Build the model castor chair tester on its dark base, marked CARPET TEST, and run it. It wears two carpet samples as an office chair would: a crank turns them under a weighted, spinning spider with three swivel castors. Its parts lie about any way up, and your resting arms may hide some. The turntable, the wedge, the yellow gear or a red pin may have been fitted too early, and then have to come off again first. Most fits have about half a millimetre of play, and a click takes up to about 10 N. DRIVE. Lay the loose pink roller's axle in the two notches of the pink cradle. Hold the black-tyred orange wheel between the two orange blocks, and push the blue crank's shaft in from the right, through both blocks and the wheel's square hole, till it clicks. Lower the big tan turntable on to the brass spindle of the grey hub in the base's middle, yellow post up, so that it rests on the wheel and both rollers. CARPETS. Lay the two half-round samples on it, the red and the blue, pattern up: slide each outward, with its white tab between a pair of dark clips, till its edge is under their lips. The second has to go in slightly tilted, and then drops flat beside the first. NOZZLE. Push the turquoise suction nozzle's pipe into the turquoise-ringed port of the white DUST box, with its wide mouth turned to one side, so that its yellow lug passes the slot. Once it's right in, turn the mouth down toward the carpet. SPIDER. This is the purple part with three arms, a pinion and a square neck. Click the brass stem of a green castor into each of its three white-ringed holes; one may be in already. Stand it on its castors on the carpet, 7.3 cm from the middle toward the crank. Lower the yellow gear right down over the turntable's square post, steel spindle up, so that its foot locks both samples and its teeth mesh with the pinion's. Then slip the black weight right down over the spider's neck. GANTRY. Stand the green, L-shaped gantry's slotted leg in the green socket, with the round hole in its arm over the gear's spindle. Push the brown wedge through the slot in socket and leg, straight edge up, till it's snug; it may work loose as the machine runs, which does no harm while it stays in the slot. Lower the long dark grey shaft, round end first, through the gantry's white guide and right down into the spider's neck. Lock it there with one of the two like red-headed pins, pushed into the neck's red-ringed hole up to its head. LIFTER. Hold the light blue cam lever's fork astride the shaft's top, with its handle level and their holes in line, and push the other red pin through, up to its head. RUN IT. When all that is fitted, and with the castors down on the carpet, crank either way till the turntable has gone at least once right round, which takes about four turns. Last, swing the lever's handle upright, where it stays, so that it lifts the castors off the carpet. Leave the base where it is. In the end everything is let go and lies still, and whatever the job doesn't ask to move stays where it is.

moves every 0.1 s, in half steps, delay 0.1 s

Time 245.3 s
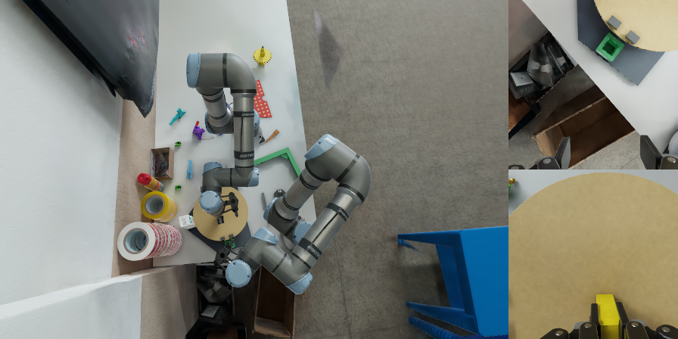C574 R465827287500600500528500404020 L495792230500600501557499582066

R500508500
R500508500
R500508500
R500508500
R500508500
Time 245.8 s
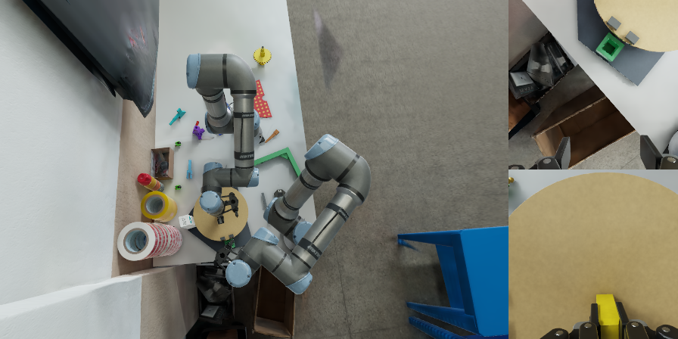C574 R465828287500600500528500404020 L495792230500600501557499582066

R500506500
R500506500
hold
hold
hold
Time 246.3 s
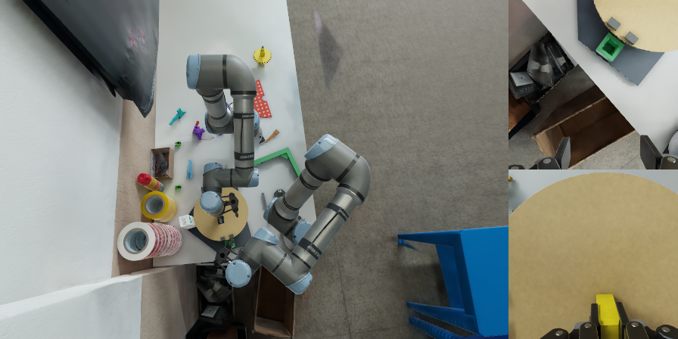C574 R465829287500600500528500404020 L495792230500600501557499582066

R500500500500498500514
R500500500500498500514
R500500500500498500514
R500500500500500500514
R500500500500500500514
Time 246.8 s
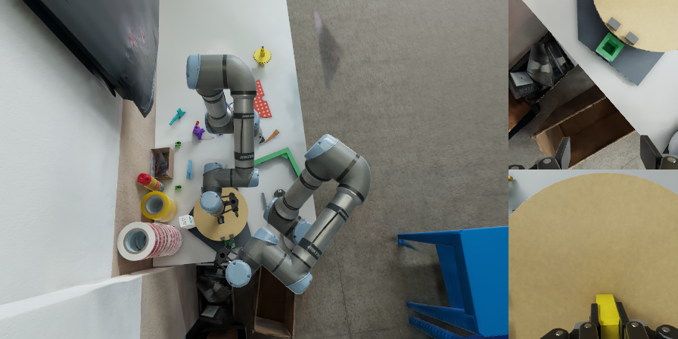C574 R465829287500600500529500404026 L495792230500600501557499582066

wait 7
R500486500
R500472500
R500436500
R499402497
R499412497
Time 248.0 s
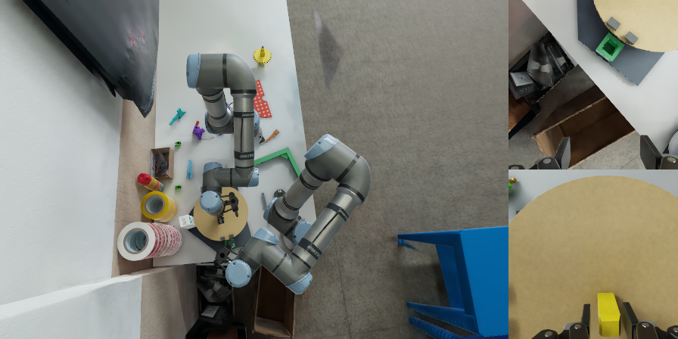C574 R465827287500600500529500404033 L495792230500600501557499582066

R499432497
R499458497
R499478497
R499488497
R501494498
